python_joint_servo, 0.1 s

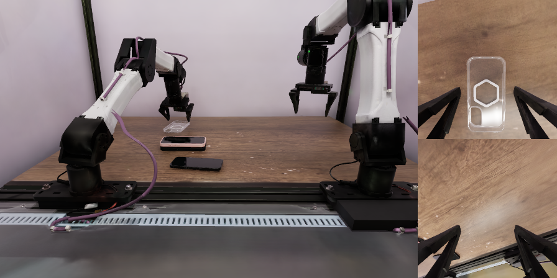R joints 3 106 88 -72 0 34, 341 -289 124, -1 0 -100, -53 -85 1, 88. L joints -12 151 137 -53 0 -1, 585 182 39, 39 -6 -92, -20 -98 -2, 87. Camera -477 36 303, 95 1 -32, 1 -100 0
right.servo_j([0.044, 1.851, 1.527, -1.260, 0.000, 0.599])
right.gripper.move(0.088)
left.servo_j([-0.210, 2.635, 2.387, -0.920, -0.001, -0.012])
left.gripper.move(0.087)

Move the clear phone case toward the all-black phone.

left.servo_j([-0.205, 2.634, 2.343, -0.888, 0.002, 0.002])
left.gripper.move(0.088)
